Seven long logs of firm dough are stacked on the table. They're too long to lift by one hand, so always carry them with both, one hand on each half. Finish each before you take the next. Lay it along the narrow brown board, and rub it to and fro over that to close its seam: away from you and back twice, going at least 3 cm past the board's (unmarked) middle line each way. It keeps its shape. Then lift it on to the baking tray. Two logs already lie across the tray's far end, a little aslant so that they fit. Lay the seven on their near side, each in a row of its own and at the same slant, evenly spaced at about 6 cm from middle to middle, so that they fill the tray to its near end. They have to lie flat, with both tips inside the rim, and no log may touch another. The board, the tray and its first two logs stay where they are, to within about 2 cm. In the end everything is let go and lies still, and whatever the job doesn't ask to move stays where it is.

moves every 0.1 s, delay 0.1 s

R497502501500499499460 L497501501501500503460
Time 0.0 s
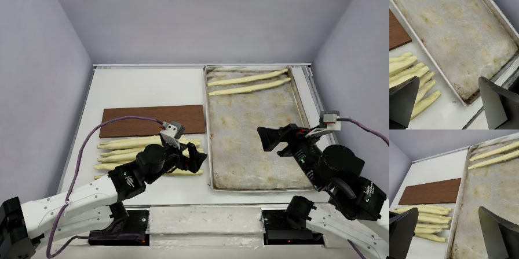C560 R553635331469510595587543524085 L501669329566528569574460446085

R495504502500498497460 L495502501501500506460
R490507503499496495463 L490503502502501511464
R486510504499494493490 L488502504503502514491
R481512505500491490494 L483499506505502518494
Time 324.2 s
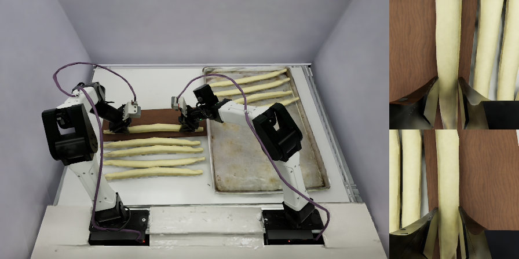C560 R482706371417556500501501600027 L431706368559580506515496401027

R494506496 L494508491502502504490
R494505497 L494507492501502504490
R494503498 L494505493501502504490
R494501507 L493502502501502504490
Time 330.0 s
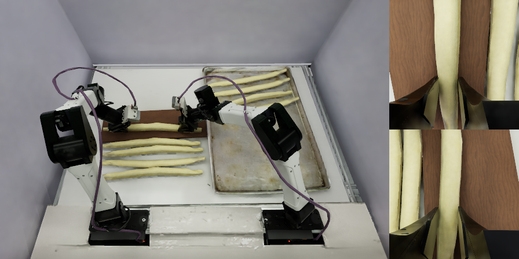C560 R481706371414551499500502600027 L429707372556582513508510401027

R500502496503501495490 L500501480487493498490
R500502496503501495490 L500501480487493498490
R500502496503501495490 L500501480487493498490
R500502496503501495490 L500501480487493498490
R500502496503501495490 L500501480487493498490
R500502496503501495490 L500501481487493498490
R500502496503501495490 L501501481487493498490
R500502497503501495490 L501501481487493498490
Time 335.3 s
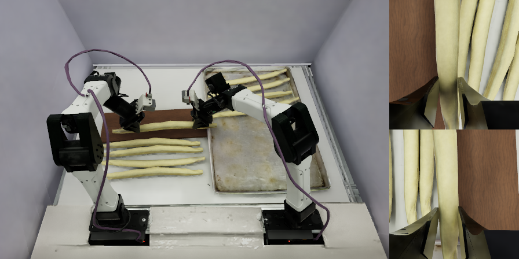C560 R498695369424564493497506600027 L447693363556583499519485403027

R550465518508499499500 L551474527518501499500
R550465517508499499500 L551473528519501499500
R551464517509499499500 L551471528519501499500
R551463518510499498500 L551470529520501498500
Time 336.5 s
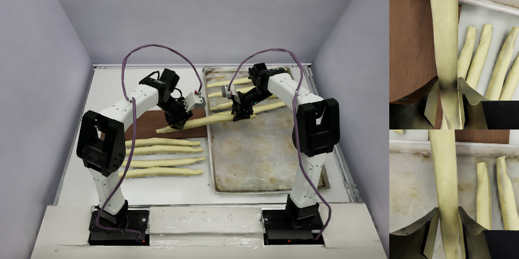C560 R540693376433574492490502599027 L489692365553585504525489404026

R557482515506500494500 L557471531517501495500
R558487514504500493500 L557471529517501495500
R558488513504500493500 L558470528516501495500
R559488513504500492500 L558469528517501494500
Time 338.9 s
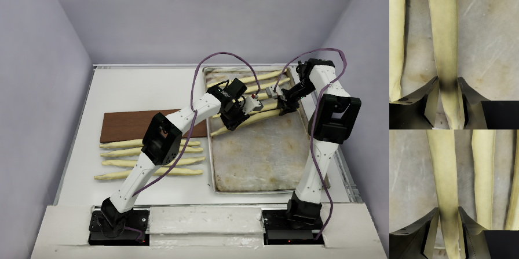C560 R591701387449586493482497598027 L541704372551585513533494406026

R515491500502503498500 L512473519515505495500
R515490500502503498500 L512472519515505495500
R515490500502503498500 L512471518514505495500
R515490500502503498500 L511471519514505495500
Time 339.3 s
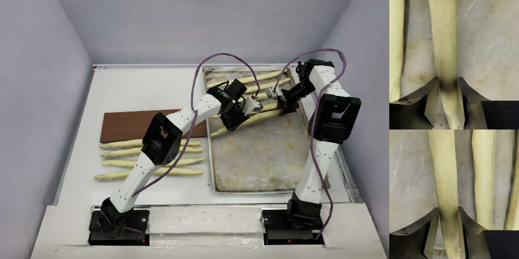C560 R591701387449586493482497598027 L542705372551585513533495406026

R514490500502503498500 L511471518514505494500
R513490500502503498500 L511472518513505495500
R510490500501503498500 L508475515512504496500
R506491500501502498500 L505478513510503497500
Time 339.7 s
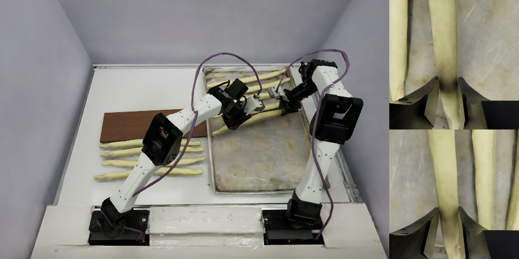C560 R593701387449586495483496598027 L544703373553584515530498405026

R502491500 L502484511507501497500
R500491500 L500486509505500498500
R499492499 L500487507503499498500
R499493499 L500488505502499498500
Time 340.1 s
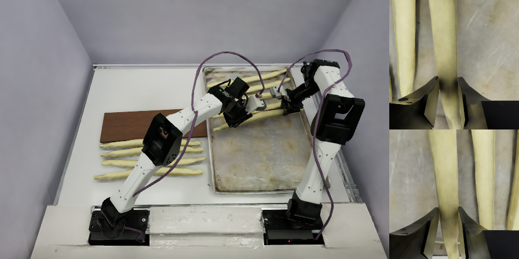C560 R595701388449586496484495599027 L545701375554582518527503404026

R498495499 L499489504501498498500
R498498499 L499492503
R498501499 L499495502
R498503498 L499497501
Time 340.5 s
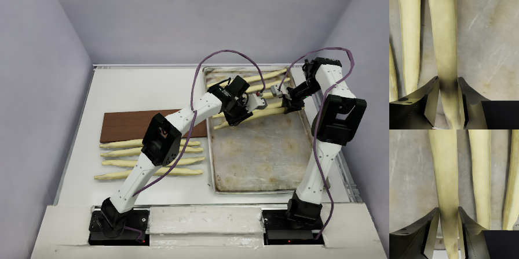C560 R595698388450587498485494599027 L545699376555582519527505404026

R498504498 L499498501
R498504499
R498504499
R498504499
R498504499
R498503499
R498503499
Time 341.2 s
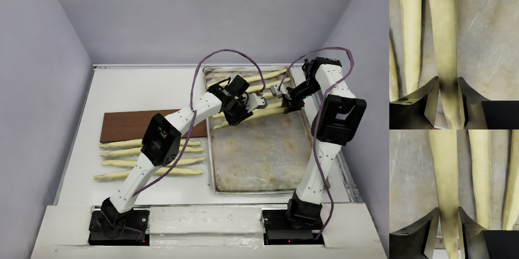C560 R595698388451587497484494599026 L545699376555581519527505404026

R498503499
R498503499
R498503499
R498509500499500501506 L499504505500500499506
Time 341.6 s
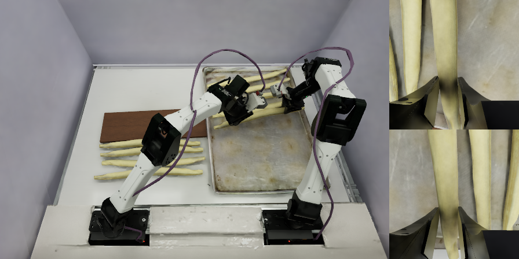C560 R595698388451587497485494599026 L545698375555581519528504404026

R498515501499501501500 L498508508
R498524500 L499517507
R499533499 L500527506
R499536498 L501534503
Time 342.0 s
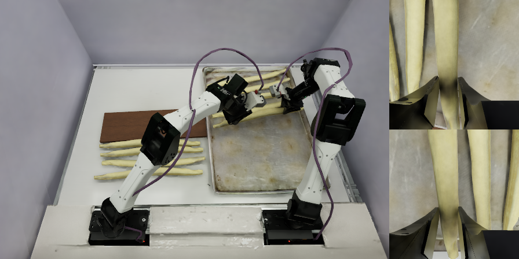C560 R595700388451587498485494599026 L544699377555581520529504404026

R499535498 L501536502
R499529499 L501530502
R499525499 L501524501
R498519498 L501519501
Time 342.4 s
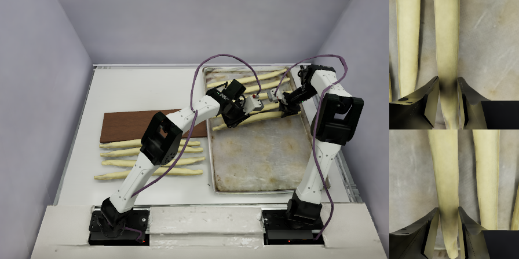C560 R595707388452587498486494599026 L544705377556581520529504404026

R498517497 L501517501
R498516496498500502520 L500516500500502501521
R498515496497500502520 L500515500500502501521
R496514495497500503516 L501516498500503501516
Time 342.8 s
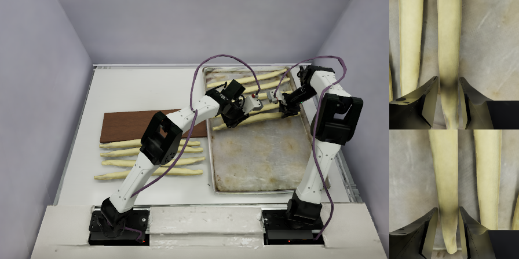C560 R597708390455589500485493599037 L543706379555580522531505405038

R488512491496500507500 L509516491499505500500
R484511491495499508500 L514516485499507500500
R484509492496499508500 L515515485499507500500
R486504496498499507500 L515515486499507500500
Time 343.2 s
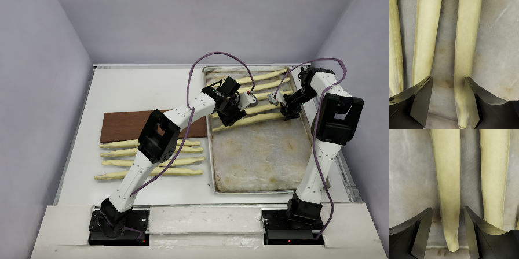C560 R599711389456590499486494599046 L540706382554581524534505406047

R489493500501499506500 L516503488501506498500
R493484503503500503500 L514489494502504496500
R497477502503500502500 L505480504502501496500
R498471502503499501500 L497471511502499497500
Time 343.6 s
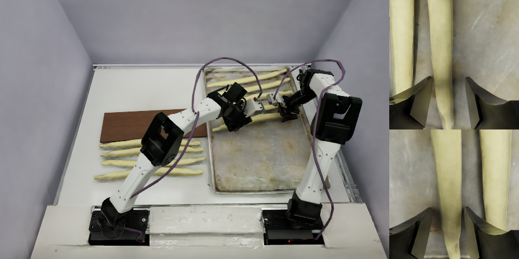C560 R596712388452588498487495599046 L545707375556580520527505404046

R499462501503499500500 L494462513503498497500
R499454503504499500500 L494454512503498497500
R499447502505499499500 L492446510502498498500
R499441500505499499500 L490438508501498498500
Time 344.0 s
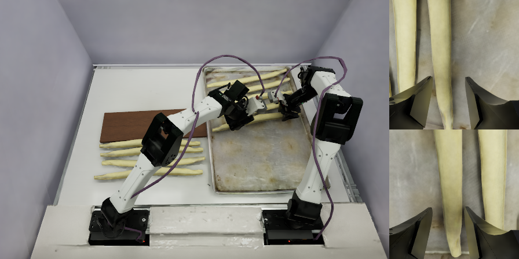C560 R596708388451587496487497599046 L547702376557580520527506404046

R487443493505499500500 L477441502
R475445486505500502500 L463455494499499500500
R475454486504500502500 L460476491497499503500
R466466482502501503496 L457482493498499502500
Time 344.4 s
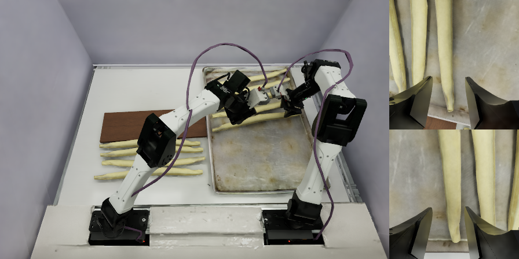C560 R594698386450587497487495599046 L544689373558579520526506404046

R462477481501501503500 L456486496
R461485478500502503500 L452494493499499501500
R459484482503503503500 L454490496
R459482488506503503500 L459486500504499496500
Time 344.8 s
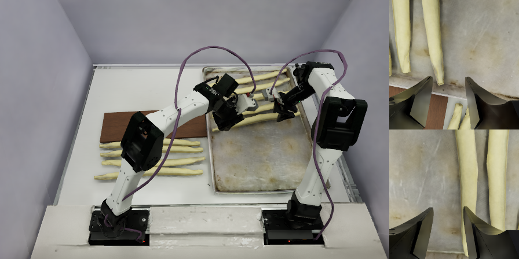C560 R583696377447585492486501599043 L531690366554583516525502403046

R458482488507504504500 L457488498504500496500
R458483489507504504500 L457490497503500497500
R457485488506504505500 L457491497503500497500
R457486489506504505500 L457493496502500497500
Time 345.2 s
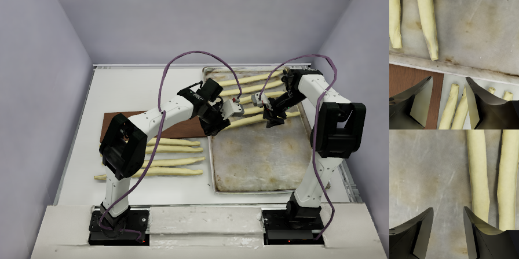C560 R572696371445583491487501599043 L520691361554583515524502403046

R456486488506505505500 L456495493502500498500
R456486488506505505500 L456494493502500498500
R456485488506505505500 L457495492502501498500
R455485490506505506500 L457495492
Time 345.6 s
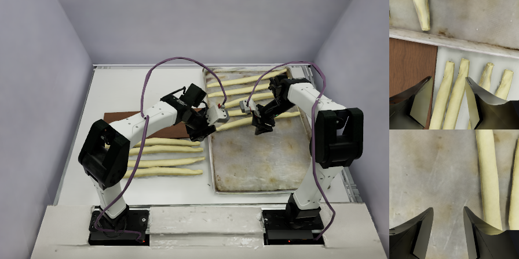C560 R559697363443582491488503599043 L507692356553584514523501403046

R455486490505505506500 L456497491501501498500
R455487489505505506500 L456498490
R455486489505505507500 L456498489500501498500
R454485489506505507500 L456498487
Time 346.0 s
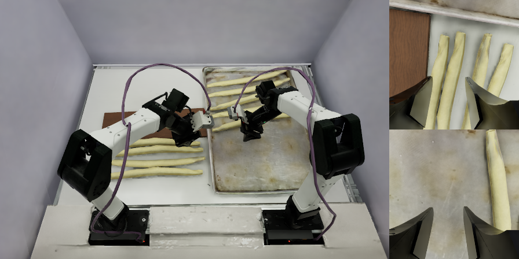C560 R545697355440580490490504599043 L492693350554583513522501402046

R454484490506505508500 L456498486499502499500
R453483490506505508500 L455499482
R452484490506505508500 L454501480497502501500
R452484491506506508500 L454503477496502501500
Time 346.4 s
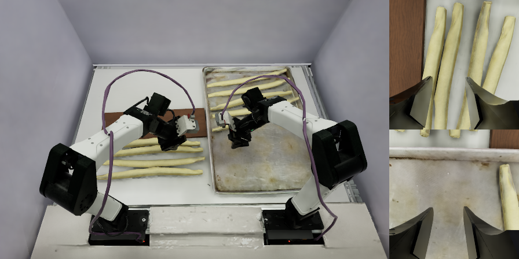C560 R533697347438578490491505599043 L480692346555582514521503402046

R452483491506506508500 L454503476496502501500
R452483492506506508500 L454503475495503500500
R453483493507507508500 L454503474495503500500
R454484494508507508500 L455503473495503500500
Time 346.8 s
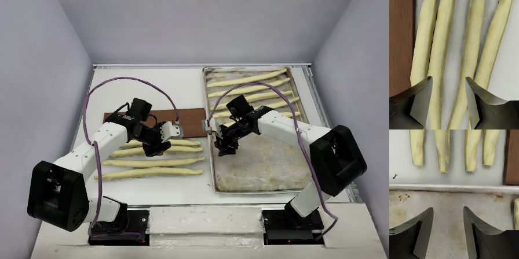C560 R519697339435575489491507599043 L467693341554583514520503402046

R454484494508508508500 L455505470494504500500
R453482495508508508500 L457504469494504500500
R452481496508508509500 L457504468494504499500
R451481496508508509500 L459504467494504499500
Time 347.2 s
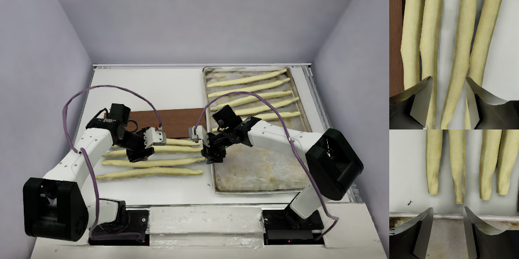C560 R507698332433573489493508599043 L453694336553584514520504402046

R451483495508508509500 L460504466493505499500
R452487496507508509500 L463504466493505498500
R455490497506508508500 L468504468493505497500
R463493502506508507500 L476504471493505497500
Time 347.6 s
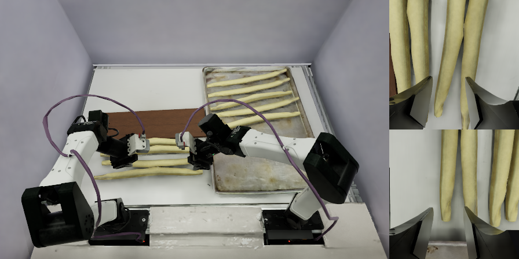C560 R495696325429570491494506600043 L439695330552585513519504402046

R467494505506508507500 L483505473493505496500
R470491508507507508500 L487507475493504496500
R471491508507506508500 L488508476492502496500
R473491508506506508500 L490507478492501496500
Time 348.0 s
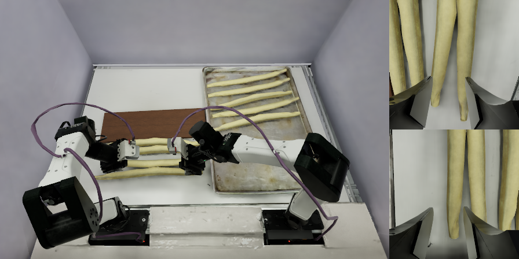C560 R489699322428569493496506600043 L433697327552585512515505401046

R476491508506505507500 L493506480492501496500
R479489510506505507500 L495504482492500496500
R481490511507505507500 L497506482491499496500
R482491511507504507500 L498507483491499496500
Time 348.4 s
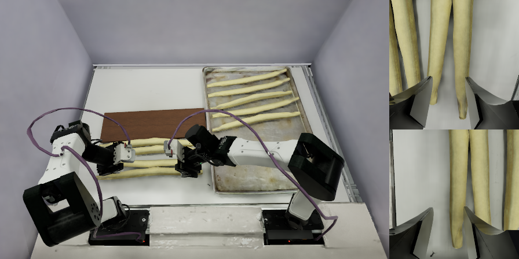C560 R486700320428569494498507600043 L430698325552584512513506401046

R483494511507504507500 L499509483491499496500
R484496510506504506500 L498510484491498497500
R486495509506504505500 L498507486492498497500
R487492509506503505500 L498504488493497498500
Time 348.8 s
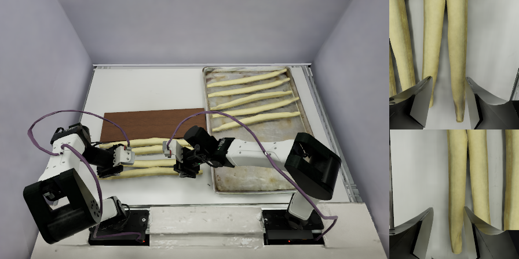C560 R484702321427568495498506600042 L430700323554584510512504401046

R488489509506503506500 L497502489493497498500
R488489510506503506500 L498501489493497498500
R489489510506503506500 L498501489493497498500
R489489510506503506500 L498501489493497498500
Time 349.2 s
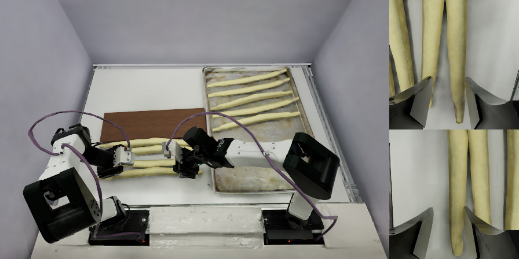C560 R484702320427568495499506600042 L430701323554584510512504401046

R490490509505503505500 L499501489493498498500
R492491507504502504500 L500500491494499498500
R495493504503501503500 L501499494496500499500
R497495502 L501498497
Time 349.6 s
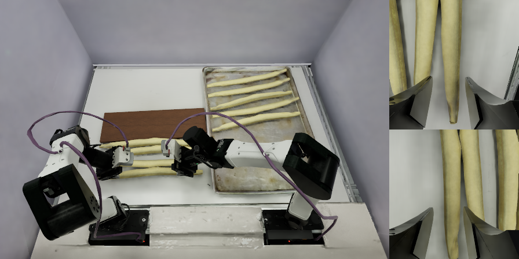C560 R482701322425566499501502600042 L429702321555583506514498401046

R498496501 L500497500
R500498500 L499497502
R501498500 L499497503
L499498504
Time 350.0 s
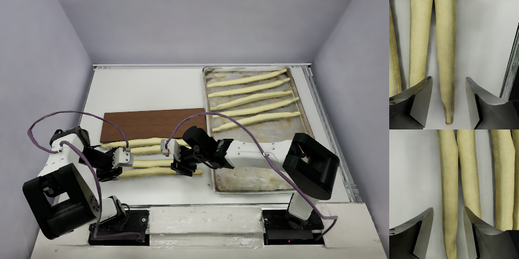C560 R481700323424565501501500600042 L430702320555583504514496401046

R500498499 L499498504
L499499503
L499499503
L499499502
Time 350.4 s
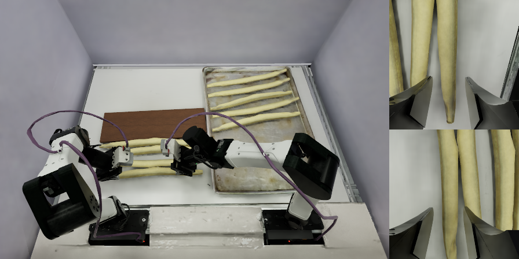C560 R481700323424565501501500600042 L429701320555583505514497401046

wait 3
R501506498 L500506502
R502513497499500499500 L500513502
R502519497 L500519502
R501521498 L501524499
R499522499 L502525496
R498521500 L502520497
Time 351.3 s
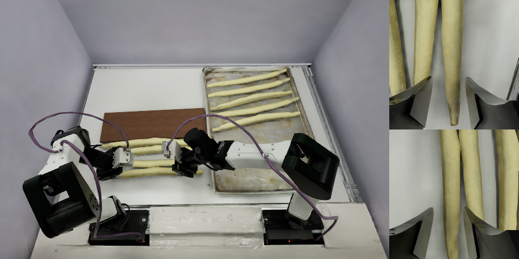C560 R482702322424565500501500600042 L429704322554584507514499401046

R498522500 L502517498
R499521499 L502516497
R499520499 L502518495
R500521499 L503518495498499498500
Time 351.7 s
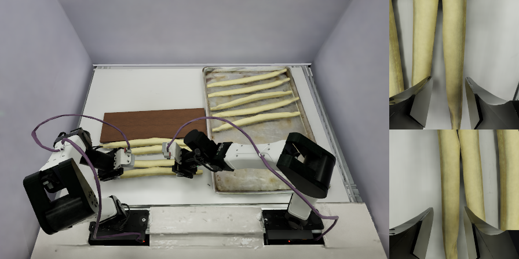C560 R482705323423564501501500600042 L428707322554584507514500401046

R499520499 L503516495
R500519499 L503514495
R500517499 L503513495
R500516499 L503512495
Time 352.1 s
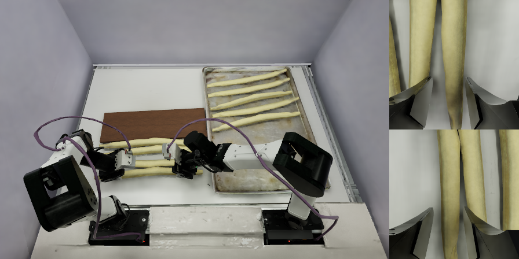C560 R481707323423564501501500600042 L428710322554584508514500401046

R500515499 L504510494
R501515499 L504509494
R501514499 L504508494
R501514499 L504508494
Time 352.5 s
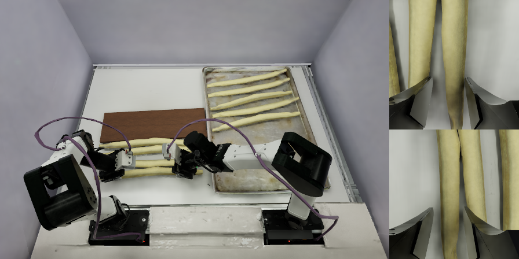C560 R481707323423564501501500600042 L428710322554584508514500401046

R501513498 L504508494
R501509498 L503506495
R500502499 L502504497
hold
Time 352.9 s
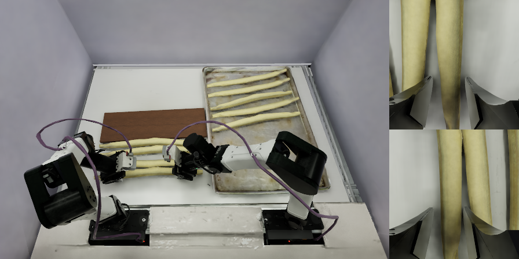C560 R482711322425566500501501600042 L429712321555584506514498401046

R499498501
R499498501
hold
hold
R500499500501500501470 L501499500500500499466
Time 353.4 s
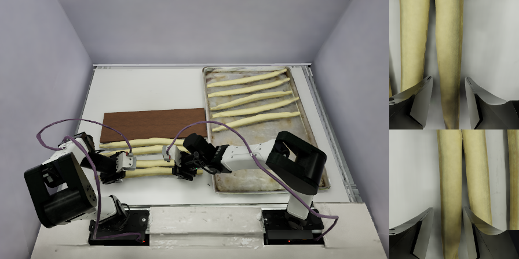C560 R481711322424565500501501600042 L429713321555584506514498401046

R500499500501500501470 L501499500500500499466
R500499501501500501478 L501499500500500500476
R500499499500499501485 L501499501501500500486
R500499499500499501485 L501499501501500500486
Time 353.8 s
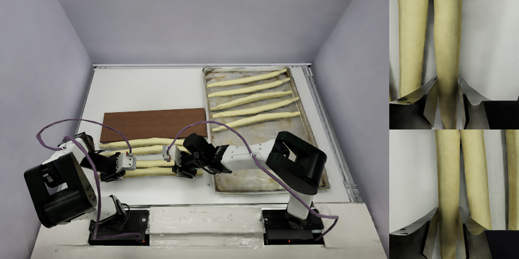C560 R481711323424565501502501600028 L429713321555583506514497401028

R500499499500499501485 L501499501501500500486
R499488500 L501491502
R498477500501499502490 L500483502
R498464501 L500469502
R499450501 L500456502
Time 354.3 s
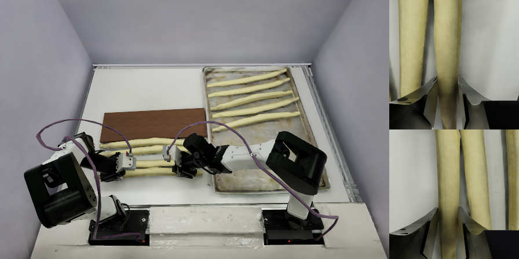C560 R481710322424565501502501600028 L429712320555583506514497401027

R498443509 L500448510
R499442516 L500448517
R500456530 L501462530
R501469537500498500490 L502475540
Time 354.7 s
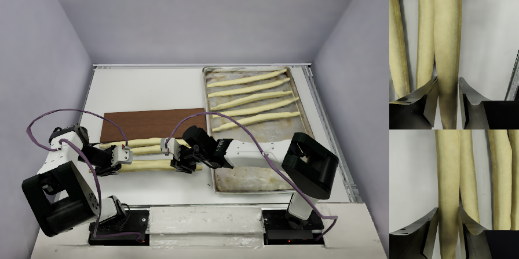C560 R480699325424564502502499600028 L428700323554584506514499401027

R502480540499497500490 L503486542
R500488544499497500490 L501492545
R497492547500496501490 L499494547
R498493548501497501490 L499493548
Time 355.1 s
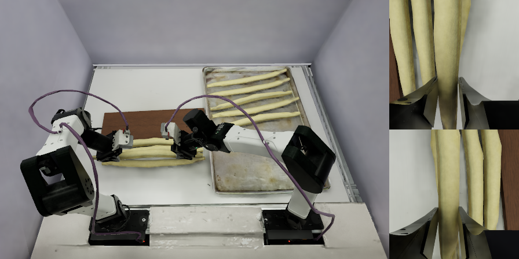C560 R481695337424565502503501600028 L429697335555583505513497401027

R499492549501497501490 L500493550502498501490
R499492550501497501490 L500492550502498501490
R499491549501497501490 L500492549503498501490
R500493550501497501490 L501494550
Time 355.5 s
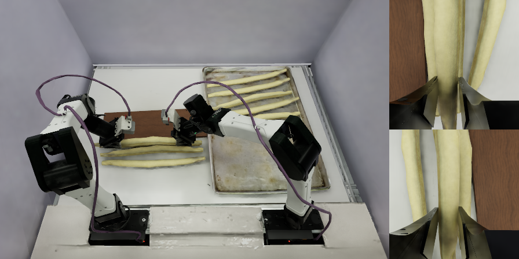C560 R480696351424565501502501600028 L428697349555583505514497401027

R501495549 L502496549
R502496547 L503497548
R502501540 L503503542
R502504532 L503505533
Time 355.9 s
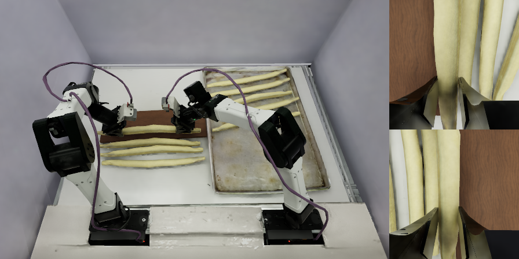C560 R480697365425566501501501600028 L427699363554584506515498401027

R502503523 L503505524
R502504516 L503505518
R502502513 L503504515
R502502511502499502490 L503503513503500500490
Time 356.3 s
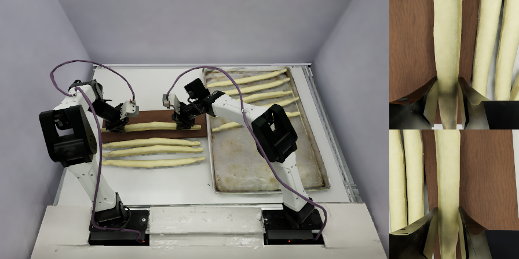C560 R480702370425566499501502600028 L428703368555584505515496401027

R501502511502499502490 L502503513504500500490
R501502511502499502490 L502503512503500500490
R501503510502499502490 L502504510503500500490
R501503509502499502490 L502505509
